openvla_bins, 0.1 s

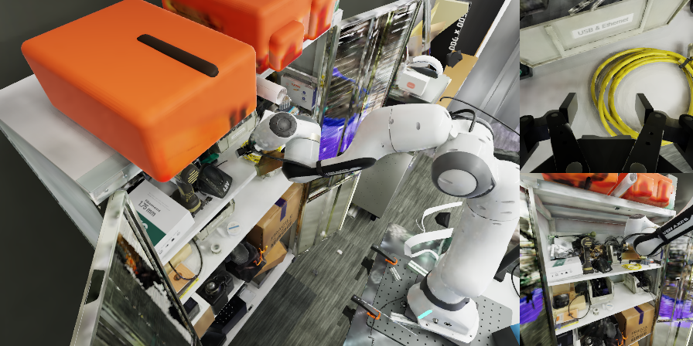R -36 -80 1189, -28 13 95, 87 -39 31, 66. Camera 1215, 0 -65 -76

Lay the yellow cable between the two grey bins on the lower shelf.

127 130 133 128 128 128 195
